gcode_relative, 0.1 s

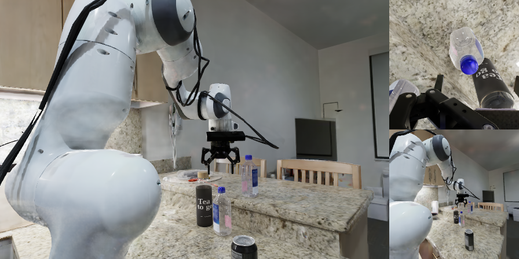R 595 216 120, 9 10 -99, -72 70 1, 87. Camera -112 -338 274, 72 70 3, 70 -72 -3

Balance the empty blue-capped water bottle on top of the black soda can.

G91 G1 X0.4 Y0.4 Z0.0 A0.0 B0.0 C0.2 S87.7
